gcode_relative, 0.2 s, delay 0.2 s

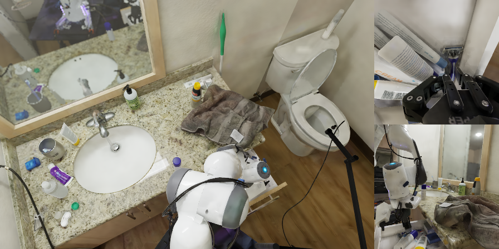R 456 67 -102, -7 26 -96, -91 39 17, 19. Camera 79 71 1151, 37 26 -89, 58 -81 0

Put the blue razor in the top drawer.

G91 G1 X3.1 Y-1.7 Z42.0 A-0.1 B0.0 C0.0 S19.9
